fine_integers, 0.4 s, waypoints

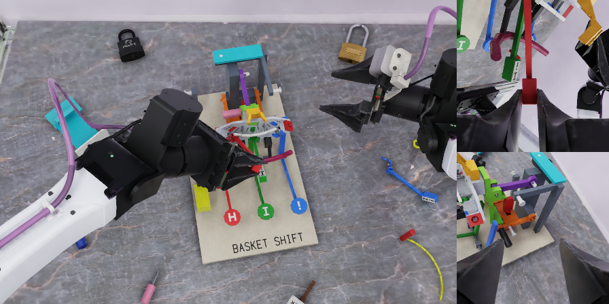R 429 -165 211, 37 92 -11, 91 -33 24, 60. L 289 -23 216, 38 -63 -68, 60 -39 70, 14. Camera 5 6 868, 42 1 -91, 0 -100 -1
42920,-16478,21080,-14854,-13002,-15747,5968,28889,-2293,21615,21024,9696,1048,1430

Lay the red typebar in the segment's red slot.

42899,-16473,21081,-14851,-13002,-15743,6010,28742,-2054,21326,21113,9614,1071,0
